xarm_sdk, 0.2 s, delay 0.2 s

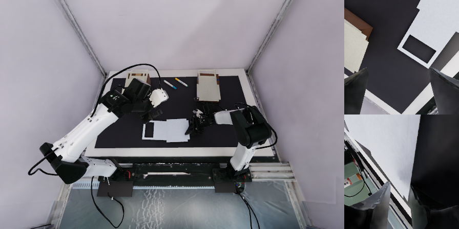R 240 -89 24, -2 79 -61, 4 -61 -79, 26. L 269 127 254, 49 -30 -82, -82 -48 -31, 84. Camera -101 -15 855, 49 3 -87, 1 -100 -3
right.set_servo_cartesian([239.7, -89.5, 23.5, -127.5, -1.3, 2.3])
right.set_gripper_position(232)
left.set_servo_cartesian([269.2, 127.0, 253.5, -159.2, -28.6, -70.0])
left.set_gripper_position(761)

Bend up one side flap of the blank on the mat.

right.set_servo_cartesian([221.9, -143.2, 33.4, -142.3, 3.6, 5.1])
right.set_gripper_position(398)
left.set_servo_cartesian([285.2, 53.0, 174.8, -168.2, -12.3, -79.9])
left.set_gripper_position(758)
